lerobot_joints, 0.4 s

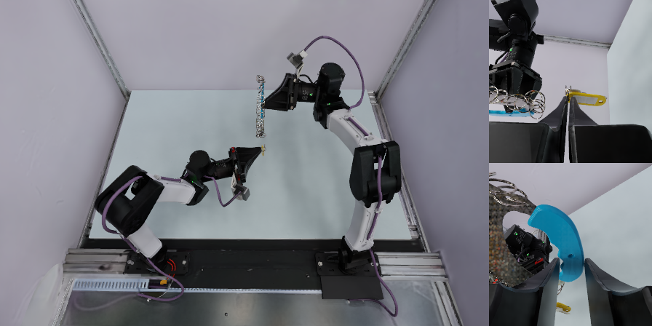R joints 12 111 89 25 -74 37, 415 -40 311, 6 100 0, 83 -5 -55, 28. L joints -36 94 32 69 43 79, 295 -17 216, 20 -98 9, -9 -11 -99, 2. Camera -192 11 952, 52 2 -85, 1 -100 -1
{"right_j1.pos": 11.6, "right_j2.pos": 110.7, "right_j3.pos": 89.1, "right_j4.pos": 24.6, "right_j5.pos": -74.3, "right_j6.pos": 36.8, "right_grip.pos": 33, "left_j1.pos": -35.9, "left_j2.pos": 94.3, "left_j3.pos": 32.0, "left_j4.pos": 68.6, "left_j5.pos": 42.5, "left_j6.pos": 79.1, "left_grip.pos": 2}

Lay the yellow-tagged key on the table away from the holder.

{"right_j1.pos": 11.1, "right_j2.pos": 112.3, "right_j3.pos": 90.6, "right_j4.pos": 22.3, "right_j5.pos": -74.4, "right_j6.pos": 36.1, "right_grip.pos": 0, "left_j1.pos": -35.9, "left_j2.pos": 94.3, "left_j3.pos": 32.0, "left_j4.pos": 68.6, "left_j5.pos": 42.5, "left_j6.pos": 79.1, "left_grip.pos": 0}
